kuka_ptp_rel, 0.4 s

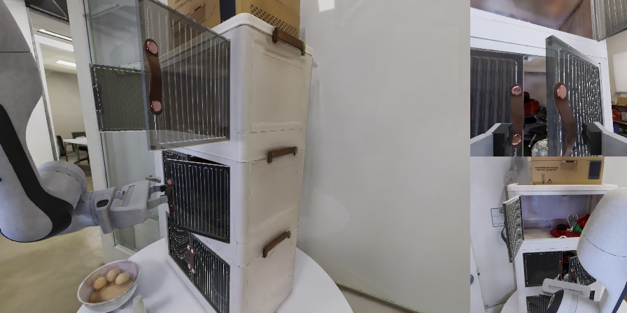R joints 47 12 -12 -151 -101 89 -152, 453 62 418, 71 -70 11, -70 -72 -1, 64. Camera 82 -322 629, 90 40 -20, 41 -91 1

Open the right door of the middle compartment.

PTP_REL {A1 -0.90, A2 1.25, A3 -2.04, A4 0.49, A5 1.10, A6 -0.81, A7 0.94}
GRIP(63.8)
